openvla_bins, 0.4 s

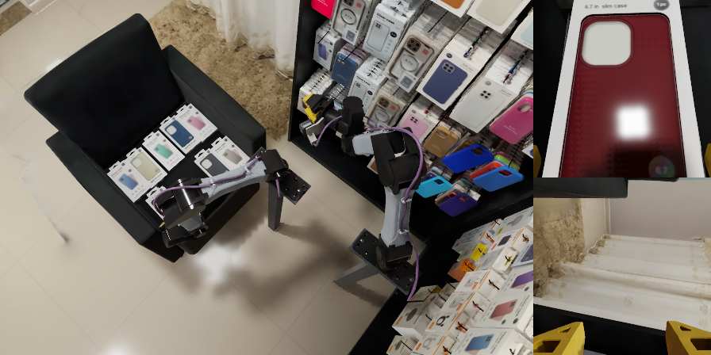R 132 -234 1250, -73 -49 48, -22 -49 -84, 45. L -349 143 1459, -56 -23 80, 68 -67 29, 92. Camera 1473, 0 -34 -94

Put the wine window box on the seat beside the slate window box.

128 128 128 128 128 128 125 127 128 128 128 126 127 255
